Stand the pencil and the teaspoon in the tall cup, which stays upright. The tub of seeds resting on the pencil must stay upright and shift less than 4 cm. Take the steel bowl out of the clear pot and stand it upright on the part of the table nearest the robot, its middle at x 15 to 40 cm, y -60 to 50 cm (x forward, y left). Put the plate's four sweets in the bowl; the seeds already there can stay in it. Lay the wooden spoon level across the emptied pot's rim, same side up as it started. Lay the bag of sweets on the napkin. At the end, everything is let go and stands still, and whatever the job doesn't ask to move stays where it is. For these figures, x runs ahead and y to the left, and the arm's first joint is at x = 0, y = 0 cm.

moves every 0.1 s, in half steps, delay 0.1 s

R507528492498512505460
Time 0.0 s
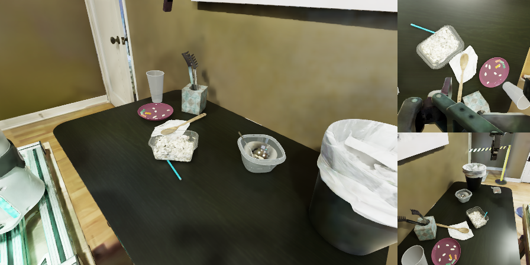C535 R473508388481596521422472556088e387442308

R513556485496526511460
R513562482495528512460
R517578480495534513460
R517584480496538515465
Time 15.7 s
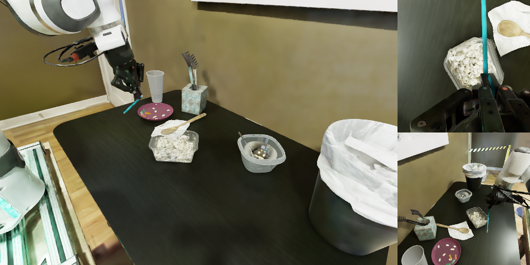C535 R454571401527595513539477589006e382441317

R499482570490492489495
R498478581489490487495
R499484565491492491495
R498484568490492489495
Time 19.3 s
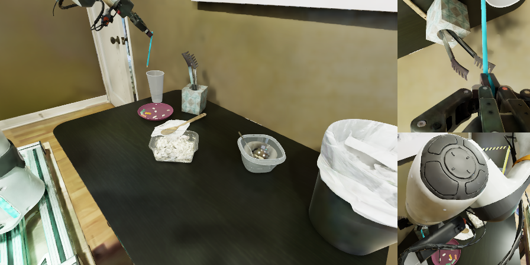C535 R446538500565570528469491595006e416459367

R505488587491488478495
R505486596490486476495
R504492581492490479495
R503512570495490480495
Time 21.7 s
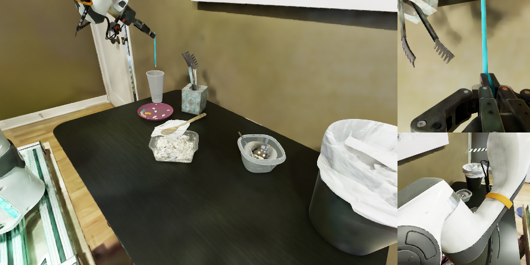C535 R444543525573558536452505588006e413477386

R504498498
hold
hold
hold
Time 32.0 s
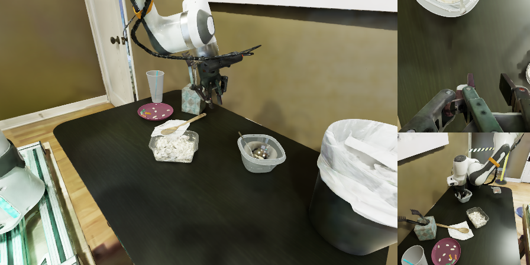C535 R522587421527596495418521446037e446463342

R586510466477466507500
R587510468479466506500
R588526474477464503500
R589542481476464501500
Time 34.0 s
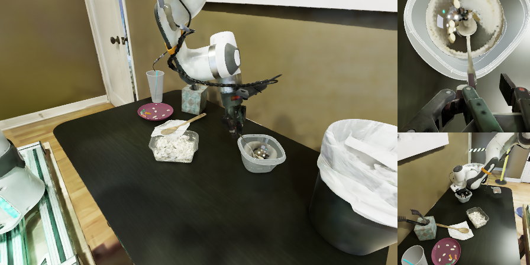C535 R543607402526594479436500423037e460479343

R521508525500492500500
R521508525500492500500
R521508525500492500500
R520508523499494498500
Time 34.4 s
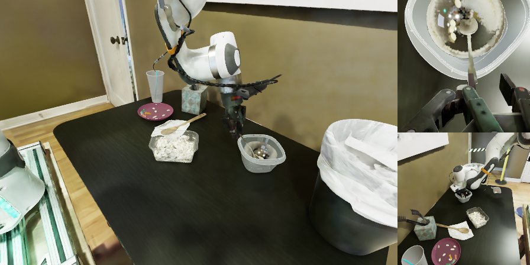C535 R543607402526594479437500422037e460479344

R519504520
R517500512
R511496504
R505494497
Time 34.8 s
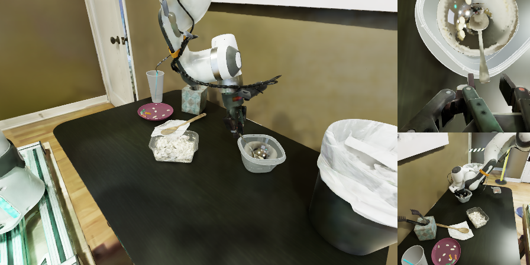C535 R545609405526594480439500421037e461482345

R500494496
R497494495
R496496496
R496496496
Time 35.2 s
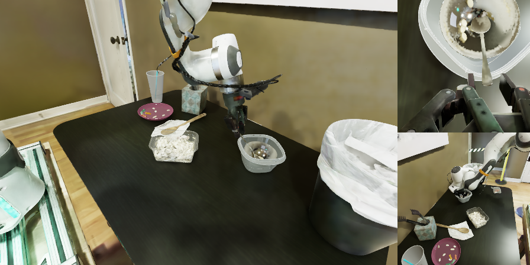C535 R546608405527594479439500420037e461483345

R496496496
R496496497
R496496497
R496496497
R496496496
R497498495
R497498495500500500464
R496498496500500500464
R496498496500500500468
R496498497500500500478
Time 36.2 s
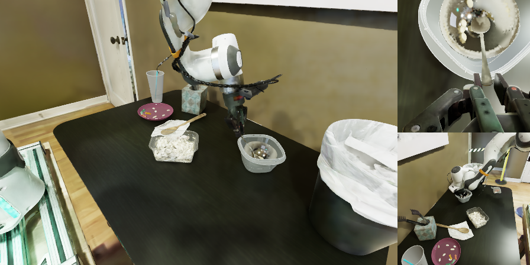C535 R546608405527594479439500420017e461482345

R496500497500500500488
R497500499500500500491
R500500500500500500491
R500500500502500499491
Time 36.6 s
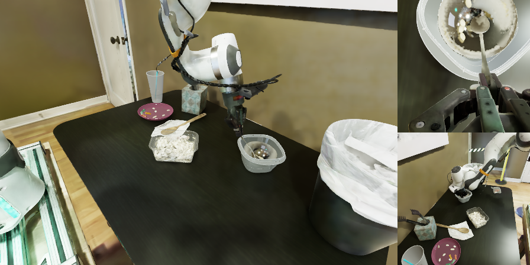C535 R545608405527594479440500420010e461482345

hold
hold
hold
R502502504
R502502504
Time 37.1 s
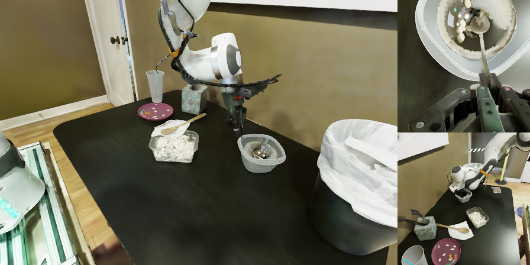C535 R545608404527594479440499420010e461482345

R502502504
R502502504
hold
hold
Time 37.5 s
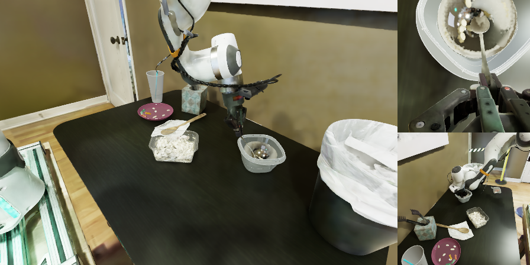C535 R545608405527594479440500420010e461482345

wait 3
R501470502
R500438500
R500408500501502502491
R494386496501504506491
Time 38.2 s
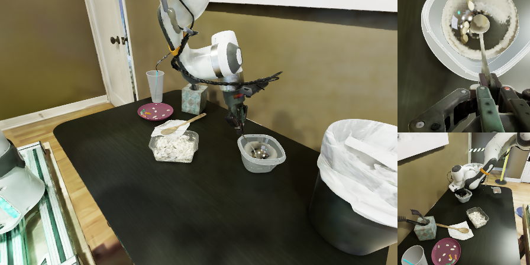C535 R546604406529594481439502420010e460480344

R480370501505508511491
R468360507508510516491
R448384526508510516491
R435414539508510516491
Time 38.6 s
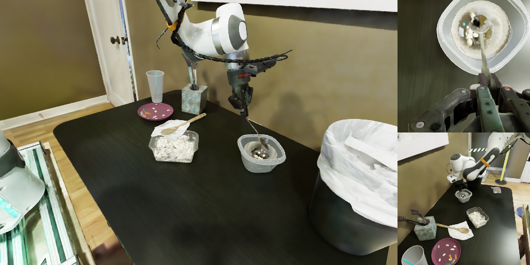C535 R547589407527595484436505424010e456473342

R425442551508508516491
R437470540504506513491
R440474541504508513491
R438470546504510513491
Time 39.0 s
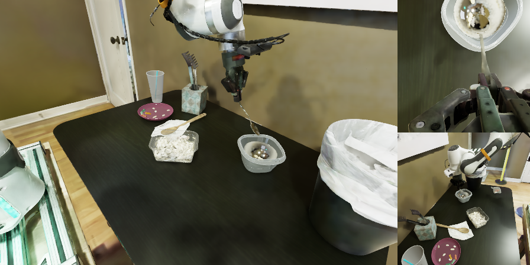C535 R539576415523597488432507427010e451467341

R433462558507512514491
R445466547505510511491
R444462550505510511491
R442460553505512511491
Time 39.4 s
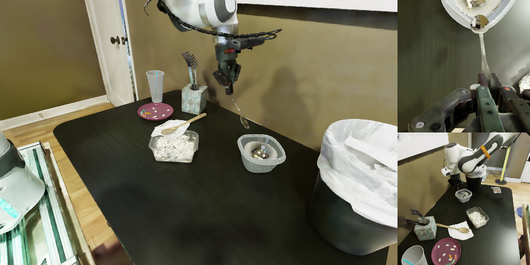C535 R532572423519598492429508430010e448465343

R434456561506512513491
R446464549504510512491
R445460552505510511491
R445458556506510513491
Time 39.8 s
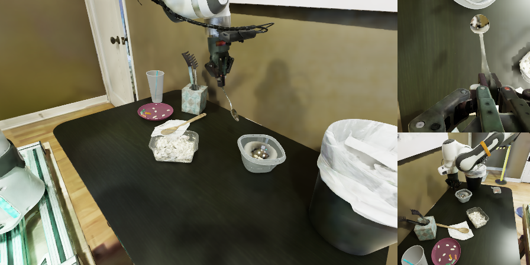C535 R524568431516599495426509433010e446463344

R441454565509512513491
R452462553505510511491
R450460556505510511491
R445460561506510513491
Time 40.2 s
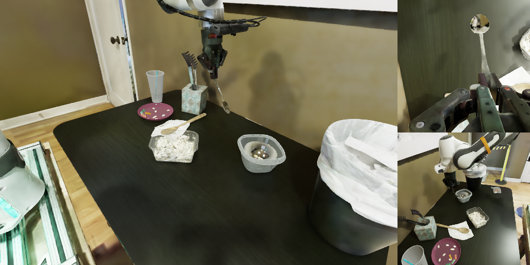C535 R518564438514599498423510437010e444462346

R439456570509512513491
R450462556506508513491
R449460559506508513491
R446460562506510513491
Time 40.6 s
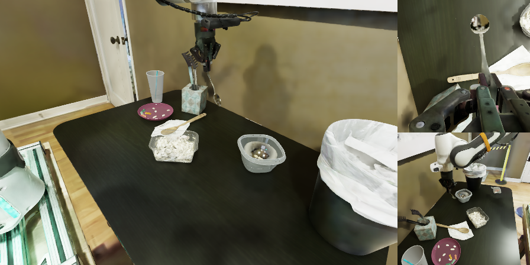C535 R510559447511599502420510441010e441461348

R439458570509512513491
R448464557506508513491
R447464560506508513491
R443464562507510514491
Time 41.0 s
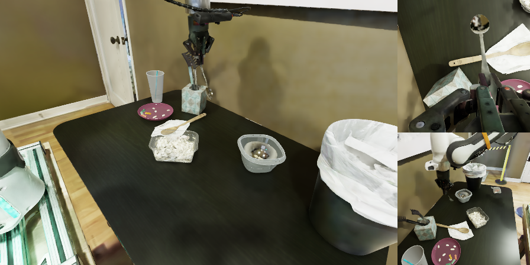C535 R503555455509599506417511445010e440461351

R437462571510512515491
R449468559506508513491
R446468562506508513491
R443468566507508514491
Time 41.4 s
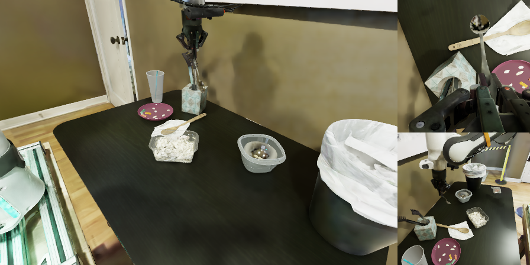C535 R496552464507599510414511450010e438461353

R436466574508510516491
R450474561507508514491
R447476564507508514491
R443478570508508516491
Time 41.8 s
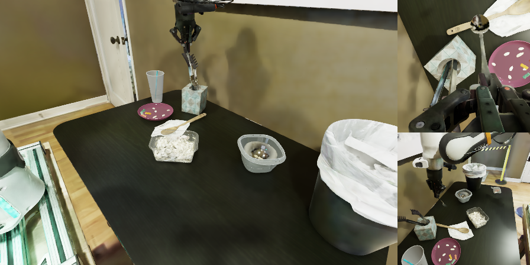C535 R488548472506599514412512454010e436461355

R437476580509510518491
R450482570508506516491
R447484573508506516491
R446484576508508516491
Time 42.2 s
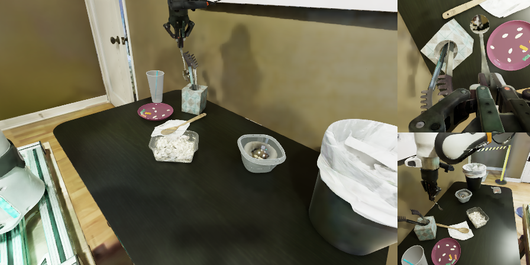C535 R481545479504598517410511458010e435462358

R439484584511510517491
R451486571508506516491
R448488575510506515491
R448486579510508515491
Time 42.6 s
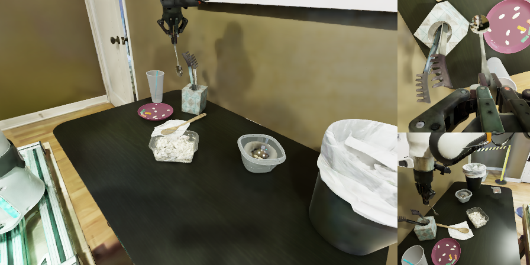C535 R473542488502598521408510463010e434463362

R441486587511510517491
R452490575510508515491
R451490578510508515491
R451490582512508514491
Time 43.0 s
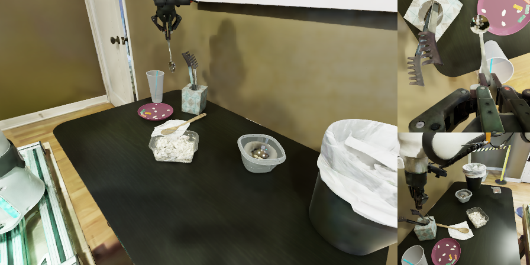C535 R465540497500597525406508467010e432466366

R446486589513510513491
R457490575511506513491
R453494577511508513491
R451498582511508513491
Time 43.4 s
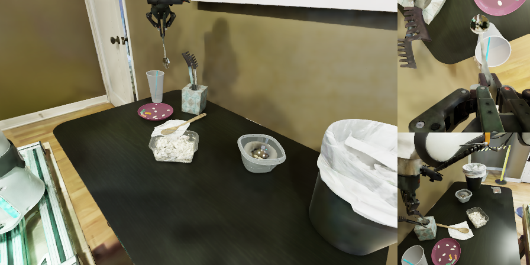C535 R457538506498595530404507472010e431468370

R448500588512510514491
R457502575509508513491
R465518569511506513491
R475530562510506511491
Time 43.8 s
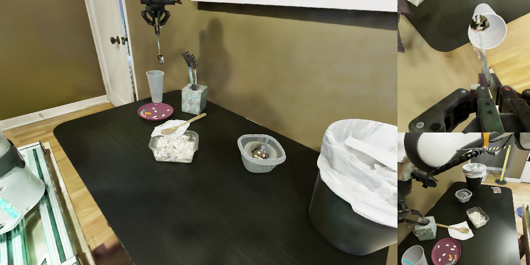C535 R450537515497594535403505476010e429471375

R481536556512506510491
R485536550509506509491
R486532545509506509491
R487526538506504508491
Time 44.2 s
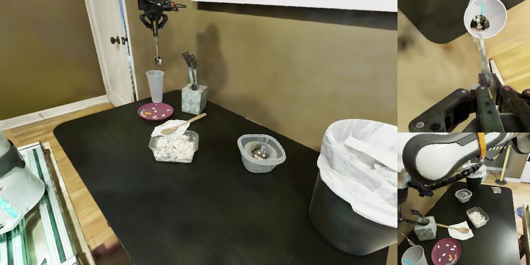C535 R446541521496592539402504480010e429474378

R490520534505504506491
R491518531504502504491
R494516528504502504491
R495516518500502504491
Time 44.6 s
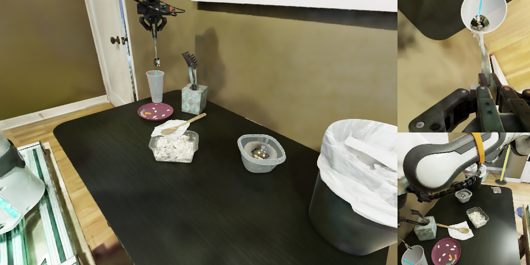C535 R445543523495591542402503481010e428476379

R497516508496502506491
R498514505496500504491
R498512505496500504491
R496512506496500504491
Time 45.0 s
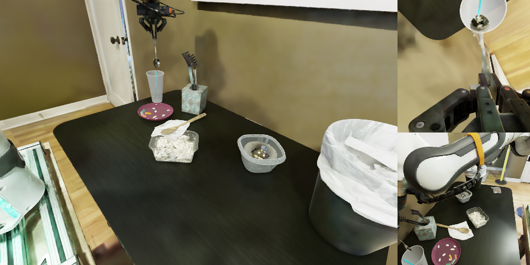C535 R445544524495591542402503482010e428476379

R496510506496500504491
R496510506496500504491
R496510506496500504491
R496508506
R497504508
R498500505
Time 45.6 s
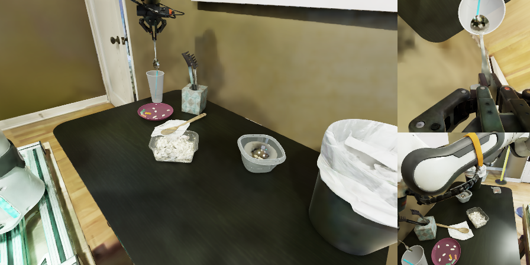C535 R444546524494591540401501483010e428477380

R502498504
hold
hold
hold
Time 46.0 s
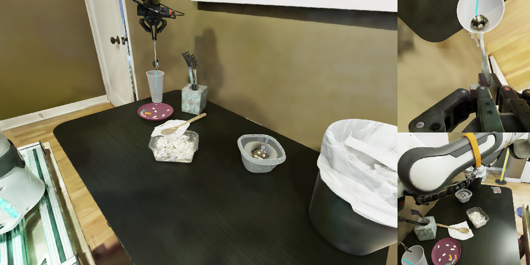C535 R444546525493591540401500483010e428479381

hold
hold
hold
hold
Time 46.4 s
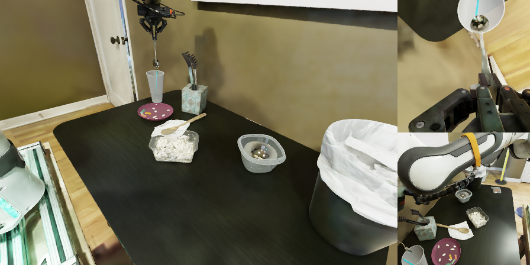C535 R444545525493591540402500483010e428479381

hold
hold
R501532502503500501491
R504560507504500500491
R504584512506500499491
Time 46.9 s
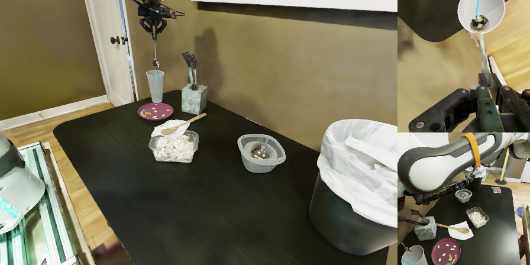C535 R444547525493591540402500482010e428479382

R502598513508500498491
R501602511508500498491
R499600507505500497491
R498568505505500497491
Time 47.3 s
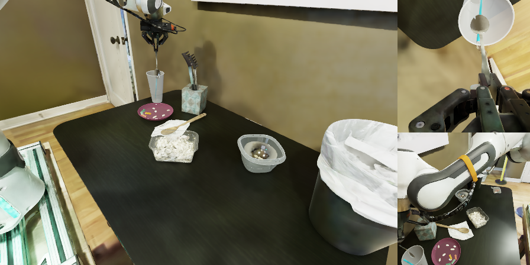C535 R445561525492591541402500482010e430483383

R497564504504500496491
R497568504504500496491
R499578503504500496491
R497564504506498495491
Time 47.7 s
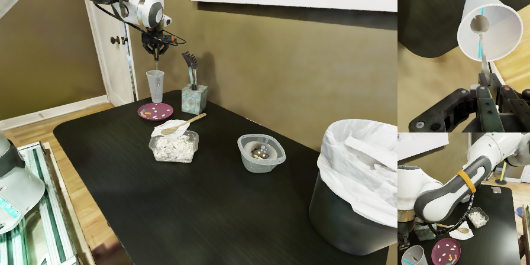C535 R445573525492591541402499482010e431487385

R497562504506498495491
R499554503506498495491
R499548503504500494491
R499542503504500494491
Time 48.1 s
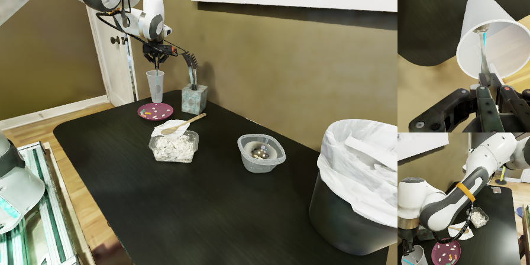C535 R445583525491591541402499482010e431491387

R497534504504500494491
R498528505506500495491
R498522505506500495491
R498520505506500495491
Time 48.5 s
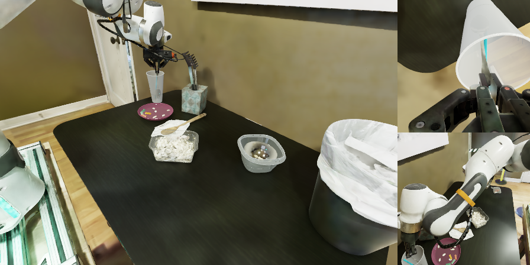C535 R445588524492591541402499482010e431494388

R497516504504498496491
R495512498502498495491
R495508494500498496491
R495504494
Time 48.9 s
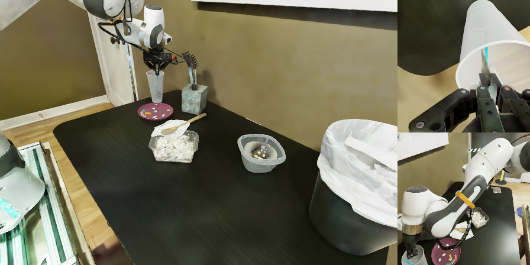C535 R445591524491591541402499482010e432495388

R495504494
R496502496
R497502495
R497500495
R497500495
R496500497
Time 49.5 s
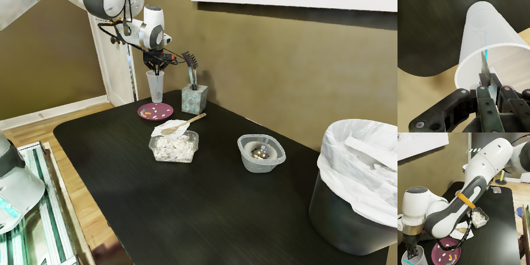C535 R445592524492591540402499481010e432495388

R497496499
R499494498
R499494498
R498494496
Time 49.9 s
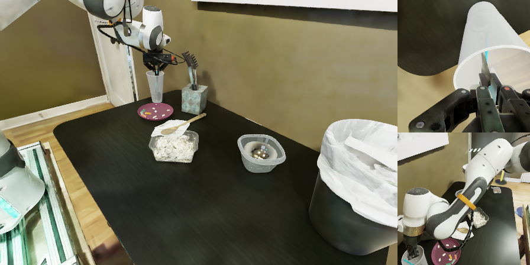C535 R444592524493591541402501480010e432495388

R500494496
R500496496
R503498496
R503500496
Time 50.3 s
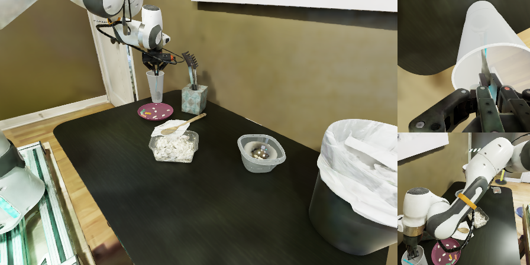C535 R444591524493591541402501481010e432494388

R504502498
hold
hold
hold
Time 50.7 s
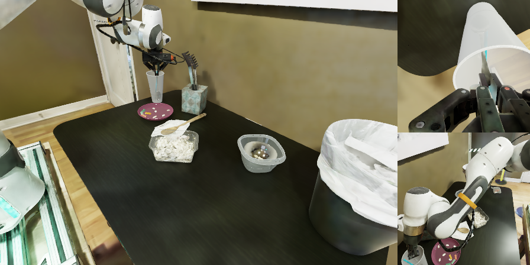C535 R444591523493591541402501482010e432494388

hold
R499500503498500501515
R499500503498500501515
R499500503498500501514
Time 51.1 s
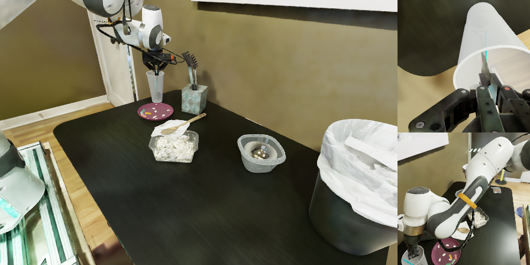C535 R444591523493591541402501482010e432494388

R499500503498500501505
hold
hold
hold
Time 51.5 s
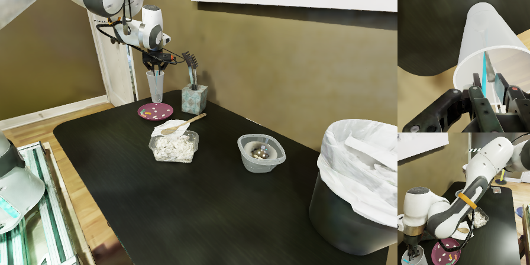C535 R444591523493591541402501482024e432494388

R500468496
R502438490
R506406472497506504492
R512386452494512505492
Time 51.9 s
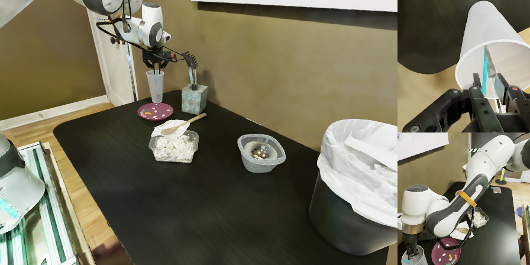C535 R445589523493591541402501482024e432493387

R524418426493514508495
R531458404491514509500
R535496391491512509500
R523514406493510508500
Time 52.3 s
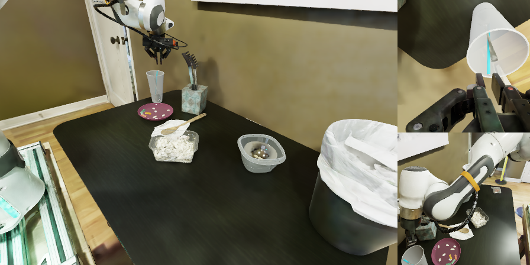C535 R451574517495592539401500488016e432482381

R522518409494510510500
R522514413497510508500
R527510411500510509500
R520504428501508506500
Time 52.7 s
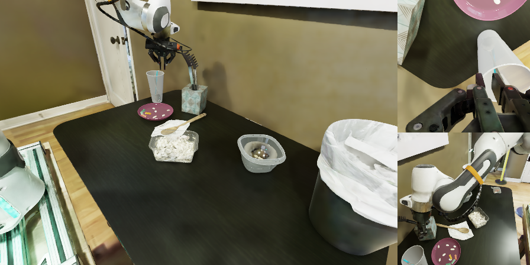C535 R457578505495594534400496494016e435477375

R523502424501508506500
R524502423501508506500
R531504418501508506500
R524502432503506505500
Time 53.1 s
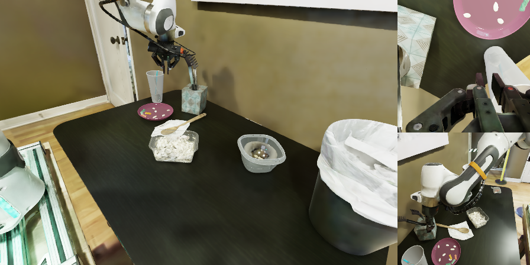C535 R463580494494595531400494500016e437472370

R529502432503504505500
R533502432503506505500
R540504427503506505500
R531500440504504503500
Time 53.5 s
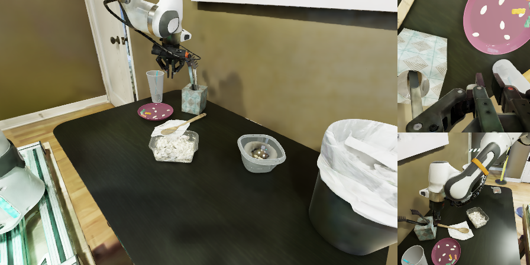C535 R469581485494595529400492505016e438470366

R533502441504504503500
R537502439502506504500
R546504435503506505500
R538502446504504503500
